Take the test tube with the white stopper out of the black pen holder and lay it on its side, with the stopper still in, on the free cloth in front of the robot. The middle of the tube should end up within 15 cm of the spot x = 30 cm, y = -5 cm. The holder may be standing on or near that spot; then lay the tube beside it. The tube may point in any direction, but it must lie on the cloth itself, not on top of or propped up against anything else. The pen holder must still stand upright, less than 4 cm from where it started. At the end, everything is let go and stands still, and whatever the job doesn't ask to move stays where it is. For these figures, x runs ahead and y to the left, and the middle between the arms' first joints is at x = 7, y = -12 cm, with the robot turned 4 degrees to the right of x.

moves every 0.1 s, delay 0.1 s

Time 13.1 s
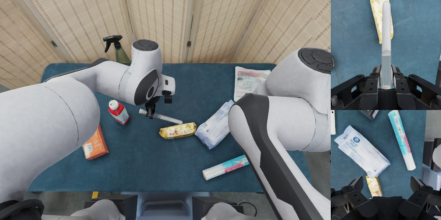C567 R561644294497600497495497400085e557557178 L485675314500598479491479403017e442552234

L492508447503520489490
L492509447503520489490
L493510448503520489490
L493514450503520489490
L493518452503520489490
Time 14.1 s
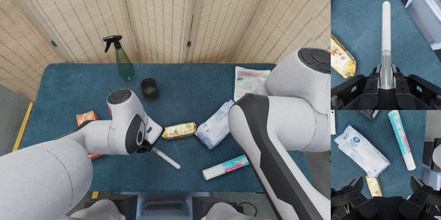C567 R561644294497600497495497400085e557557178 L484691284520595476439493421017e441550222

L499549487500517490490
L500549491499513493490
L500548494498510496490
L501541497498506498490
L504533500498504499490
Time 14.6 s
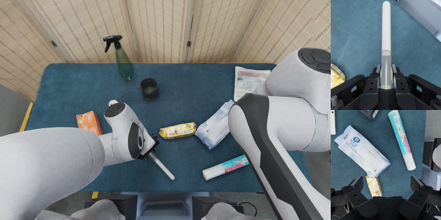C567 R561644294497600497495497400085e557557178 L482706280525593473427500431017e443552235

L505525502
L506519502
L505514502
L504510501
L504507501
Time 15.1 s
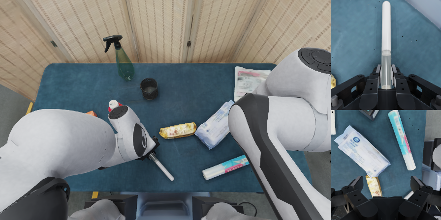C567 R561644294497600497495497400085e557557178 L483713281525593472426499432017e446555244

L503505501
L503505501500501499531
L503505501500501499531
L503506500500501500531
L502505500500501500521
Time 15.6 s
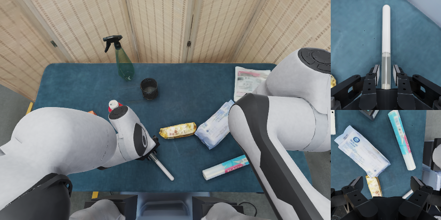C567 R561644294497600497495497400085e557557178 L483713281526592472426500433040e446555245

L501501501500501500508
L500495501
L498482503
L496469503
L494450504500500500537
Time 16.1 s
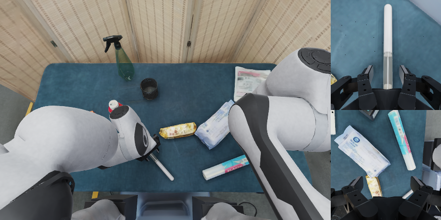C567 R561644294497600497495497400085e557557178 L484713282526592471426500433048e445555243

L492434505500500501537
L490428504501499502537
L487428502501499502524
L486448498501499502510
L485469495501499503500
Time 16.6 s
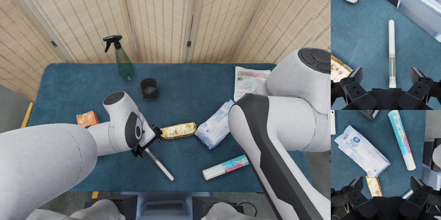C567 R561644294497600497495497400085e557557178 L485692286528592472425502433085e440550228

L485487492500499504500
L484497489499499504500
L485500489498500504500
L486499490498500504500
L488498493499499503500
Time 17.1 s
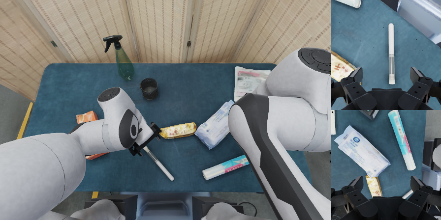C567 R561644294497600497495497400085e557557178 L483689285527592471425501433085e438549221

L492496496
L496495497
L498496498
L500497499
hold
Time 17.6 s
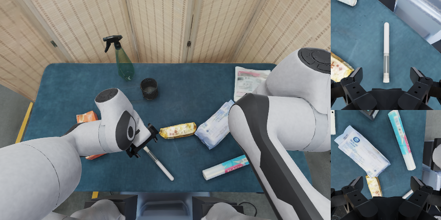C567 R561644294497600497495497400085e557557178 L480688284526592472426500432085e438549219

hold
L502502500
L502502500
L502502500
L502502500
L502502501
L501502501
L501502501
L501502501
L501502501
L501502501
L501502501
L501502501
L501502501
L501501502
L501501502
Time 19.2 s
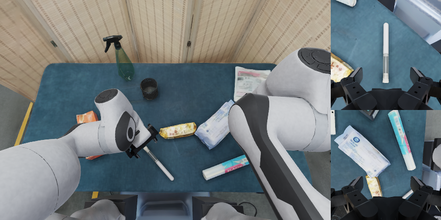C567 R561644294497600497495497400085e557557178 L480688283525592471426500433085e438549218

L501500503
L501500503
L501499503
L501499503
L501499502
hold
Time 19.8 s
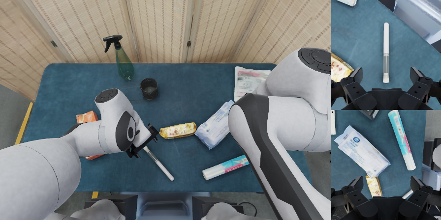C567 R561644294497600497495497400085e557557178 L481688284525593472426500433085e438549219

hold
hold
hold
hold
hold
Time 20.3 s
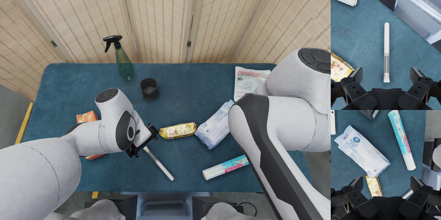C567 R561644294497600497495497400085e557557178 L481688284526593472426500433085e438549219

done
